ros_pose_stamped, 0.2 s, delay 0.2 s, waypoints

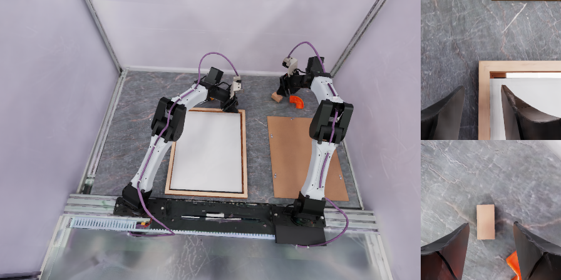R 599 -287 76, 55 53 -65, 70 -71 1, 52. L 492 -68 49, 1 -88 -48, -100 -1 1, 42. Camera -166 33 910, 48 2 -88, 6 -100 1
right_pose: {position: {x: 0.5986, y: -0.2871, z: 0.0757}, orientation: {x: -0.838, y: -0.347, z: -0.390, w: 0.157}}
right_gripper: {position: 0.0519}
left_pose: {position: {x: 0.4925, y: -0.0680, z: 0.0489}, orientation: {x: 0.612, y: -0.603, z: 0.362, w: 0.362}}
left_gripper: {position: 0.0424}

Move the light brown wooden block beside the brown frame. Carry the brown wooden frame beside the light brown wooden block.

right_pose: {position: {x: 0.5941, y: -0.2802, z: 0.0353}, orientation: {x: -0.841, y: -0.352, z: -0.375, w: 0.167}}
right_gripper: {position: 0.0522}
left_pose: {position: {x: 0.4922, y: -0.0681, z: 0.0278}, orientation: {x: 0.617, y: -0.603, z: 0.353, w: 0.362}}
left_gripper: {position: 0.0423}
